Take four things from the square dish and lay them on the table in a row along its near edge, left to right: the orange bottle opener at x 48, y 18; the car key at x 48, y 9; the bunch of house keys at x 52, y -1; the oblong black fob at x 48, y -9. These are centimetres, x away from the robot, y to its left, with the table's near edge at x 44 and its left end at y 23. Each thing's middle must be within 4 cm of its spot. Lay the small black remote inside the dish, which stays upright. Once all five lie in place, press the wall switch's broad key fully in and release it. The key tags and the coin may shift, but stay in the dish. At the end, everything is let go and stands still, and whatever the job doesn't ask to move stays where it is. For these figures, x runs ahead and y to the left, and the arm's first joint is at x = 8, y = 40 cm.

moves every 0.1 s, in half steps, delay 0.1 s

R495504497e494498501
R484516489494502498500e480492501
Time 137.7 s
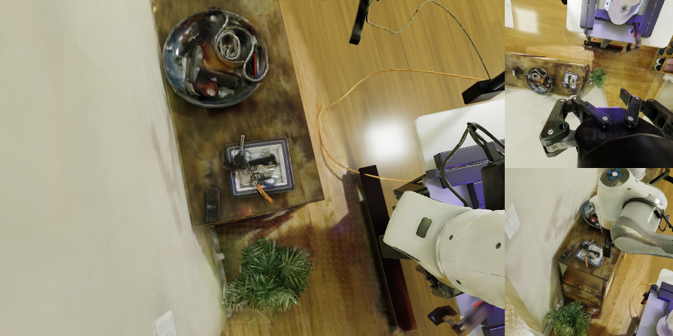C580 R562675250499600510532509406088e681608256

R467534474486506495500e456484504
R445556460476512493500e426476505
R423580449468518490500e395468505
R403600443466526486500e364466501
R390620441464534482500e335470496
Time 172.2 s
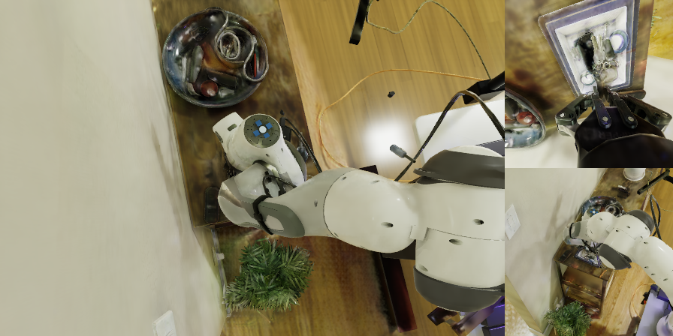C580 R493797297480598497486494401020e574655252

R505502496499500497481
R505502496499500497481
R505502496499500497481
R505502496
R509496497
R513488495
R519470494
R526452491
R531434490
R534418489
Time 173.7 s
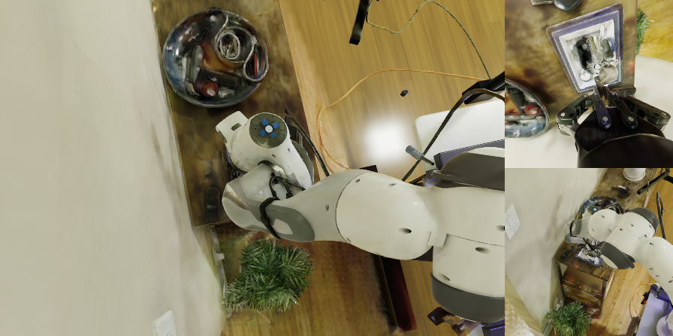C580 R495789295480598497486494401019e577648249

R521470498
R518472498
R516470499
R513472499
R508478498
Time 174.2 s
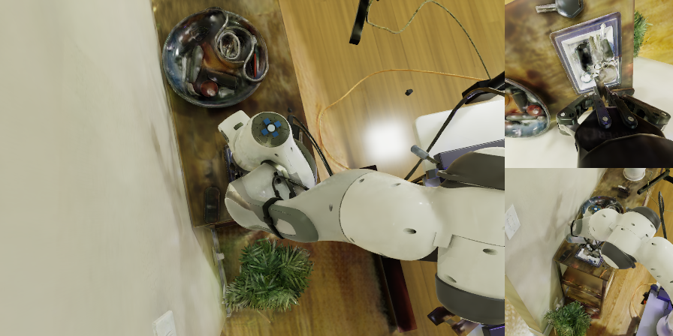C580 R497787295481598497487494401019e578646249

R507488497
R503496499
hold
R497506501
R496506502
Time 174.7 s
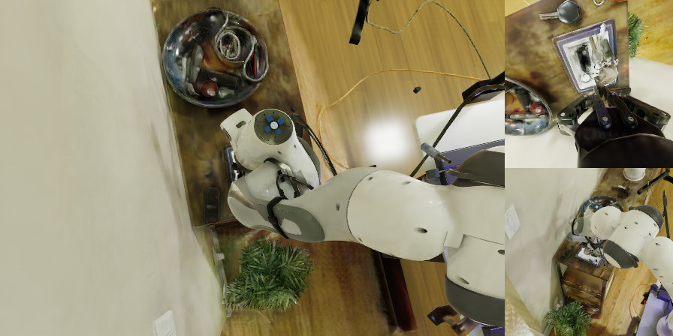C580 R499784295482598496486493401019e580643249

R496506502
R495506504
R495506504
R495506504
R495506504
R495506504
R495504504
R493502503
R493500503
R493500503
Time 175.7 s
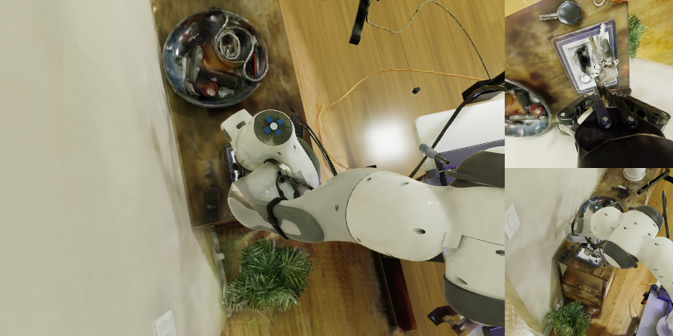C580 R499785294482598496486493401019e580643249

R496500502
hold
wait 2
R508500520499496502490
R514500539499494502490
R530502576499464502490
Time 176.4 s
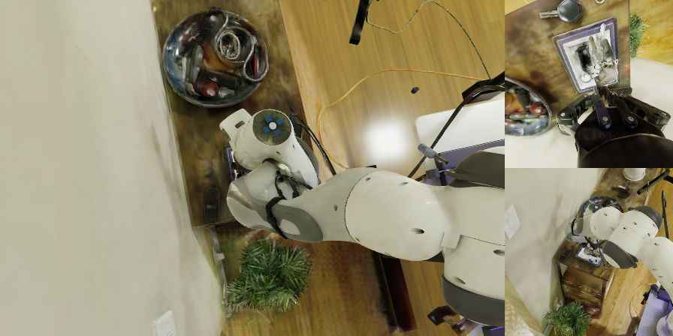C580 R498785296482598496486494401019e579644250

R540504603499436502490
R551508620497410501490
R552508626494394501490
R539528605494408501490
R526548581495428504490
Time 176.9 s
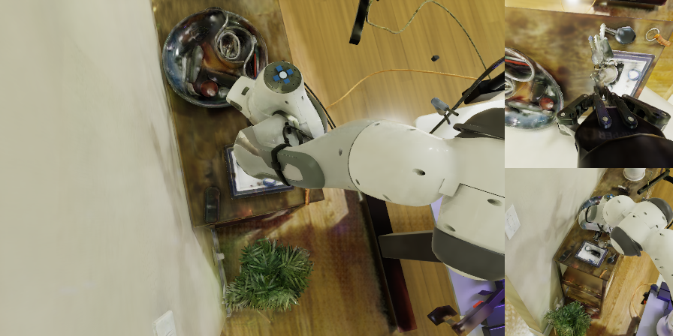C580 R508786317486599491527495404019e580645263

R509560540495454504490
R496566509496472502490
R488558492496482502490
R485546487496488502490
R484526491498492503490
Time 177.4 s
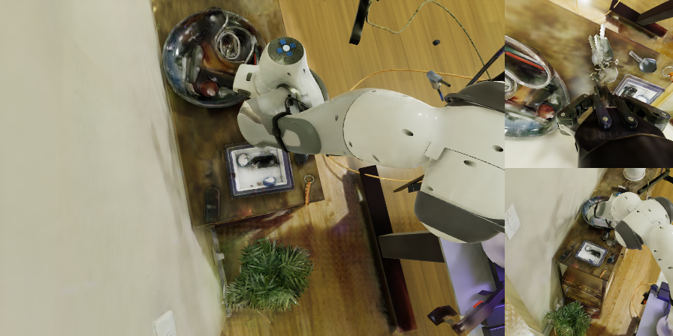C580 R512796326489598487548493413019e579652273

R486510495497494505490
R487500498498494506514
R489496498498494506513
R491496496497494505513
R492498494497496505506
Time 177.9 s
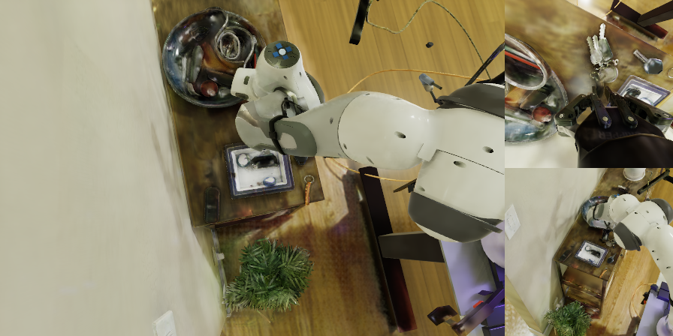C580 R511799326489598486549493413029e578655274

R493498495497496505500
R496498495
R498498496
R499496497
R499496497
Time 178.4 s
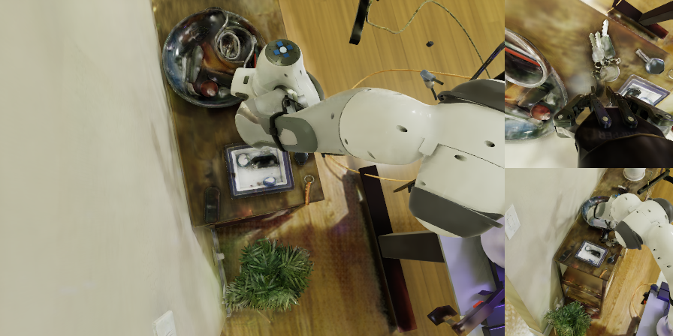C580 R510799326488598485552493415032e579655275

R499496497
R499496497
hold
hold
hold
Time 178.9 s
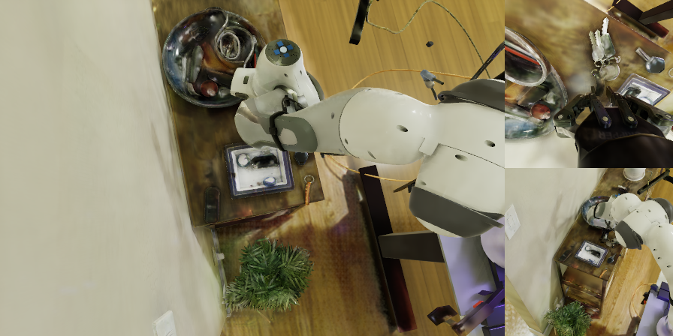C580 R510799325487598484551493415032e579655275

hold
R506500499
R506500499
R506500499
R504500498
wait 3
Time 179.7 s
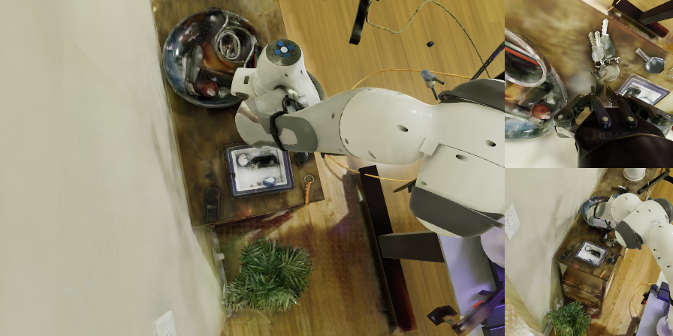C580 R510798325487598485551493414032e579654275

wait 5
R503484499
R507466497
R508440474503510495515
R513418453506520492515
R509436416513548482511
R507462388519572472500
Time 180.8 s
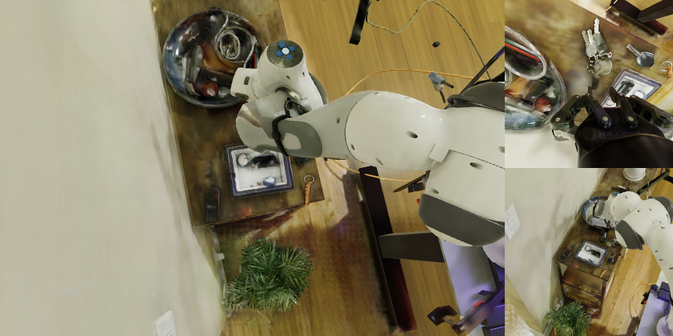C580 R510791322487598486546494412046e580649270

R506494385520572470500
R506518397522566472500
R507524434516544480500
R506522470514526487500
R507518505510514492500
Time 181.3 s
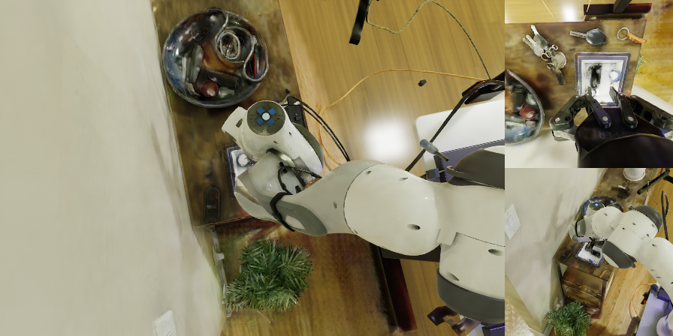C580 R509789298498600496512497401047e579645249

R506512523506510495500
R502506526506506495500
R499506523505504496500
R497506518505504496500
R497508515505504496500
